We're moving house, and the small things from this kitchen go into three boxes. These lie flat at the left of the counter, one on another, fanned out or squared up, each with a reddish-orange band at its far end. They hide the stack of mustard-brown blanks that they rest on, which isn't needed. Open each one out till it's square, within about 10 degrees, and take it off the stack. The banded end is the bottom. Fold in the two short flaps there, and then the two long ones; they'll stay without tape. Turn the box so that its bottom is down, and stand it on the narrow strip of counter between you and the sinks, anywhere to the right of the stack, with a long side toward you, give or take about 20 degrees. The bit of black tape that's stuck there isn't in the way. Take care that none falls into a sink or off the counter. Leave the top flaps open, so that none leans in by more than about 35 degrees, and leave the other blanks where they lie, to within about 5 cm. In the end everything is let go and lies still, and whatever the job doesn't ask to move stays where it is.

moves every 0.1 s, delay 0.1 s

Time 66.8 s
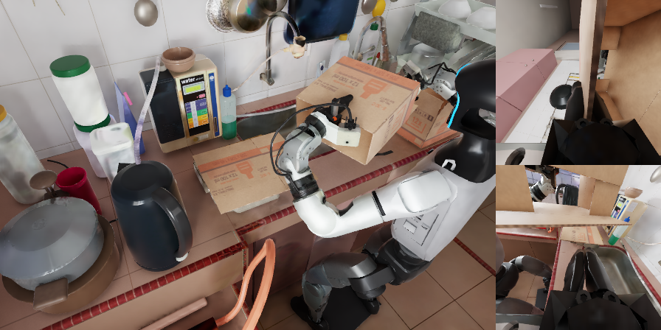C543 R592623445408521468464481591000e665625432 L560597409570479568515598515002e541638353

R484455484 L498501501
R483464483496500499500 L498502501
R482482482496500498500 L498502501
R483493483496501498500 L499501501
R489501490496501498500
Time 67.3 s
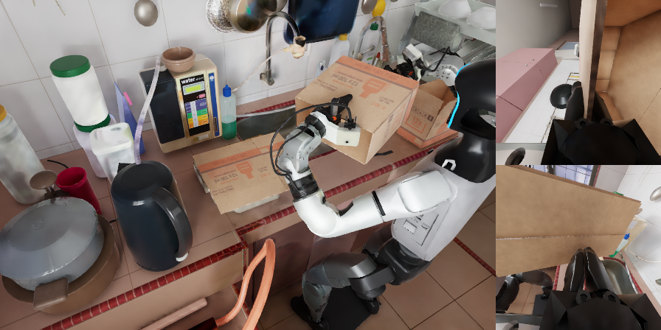C543 R585607438407521469464479591000e661619435 L559597409569479569515598515002e541638353

R493502494497500498500
R508499507
R520495518
R522494523
R517494522
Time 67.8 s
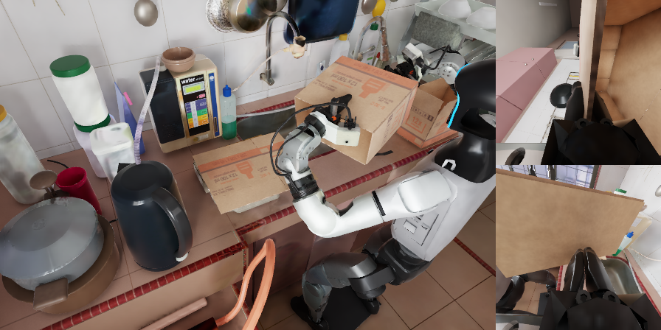C543 R588606441408522467463482591000e661618435 L559597409569479569514598515002e541638353

R509497512
R504499507
R501500504
R500500503
R500500503
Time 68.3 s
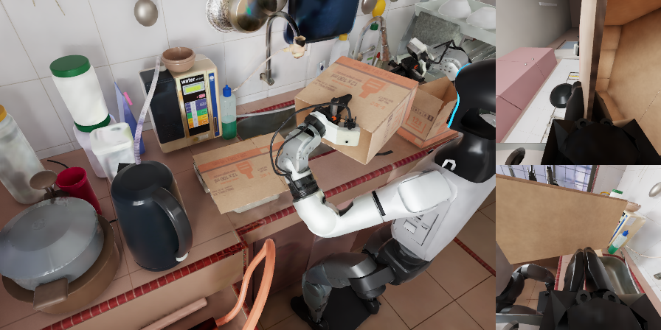C543 R590605443408522467463482591000e662617435 L559597409569479569515598515002e541638353

R500500503
hold
hold
hold
hold
